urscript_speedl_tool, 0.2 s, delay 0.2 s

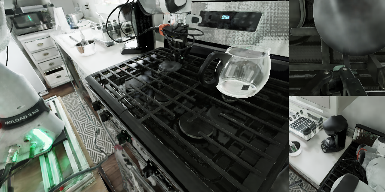R 141 317 690, -1 100 -3, -60 2 80, 31. Camera 361, -7 61 79, 99 12 0

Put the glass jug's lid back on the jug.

speedl(in_tool([0.052, 0.005, 0.002, 0.00, 0.00, 0.00]), a=5)
rq_move(168)
